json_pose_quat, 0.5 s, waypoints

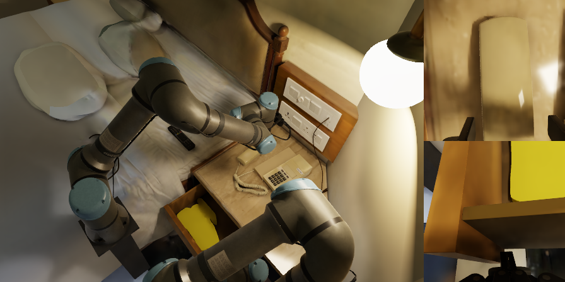R 245 -52 35, -19 53 -83, 97 0 -23, 0. L 722 184 218, 4 0 -100, -3 -100 0, 75. Camera 21 -315 1318, 39 48 -79, 77 -64 0
{"right": {"position": [0.245, -0.052, 0.035], "rotation": [0.272, -0.699, -0.651, -0.115], "gripper": 0.000}, "left": {"position": [0.722, 0.184, 0.218], "rotation": [0.001, 1.000, -0.016, 0.018], "gripper": 0.075}}

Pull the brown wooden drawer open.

{"right": {"position": [0.241, -0.057, 0.036], "rotation": [0.276, -0.700, -0.650, -0.110]}, "left": {"position": [0.722, 0.184, 0.225], "rotation": [0.000, 1.000, -0.015, 0.017], "gripper": 0.074}}
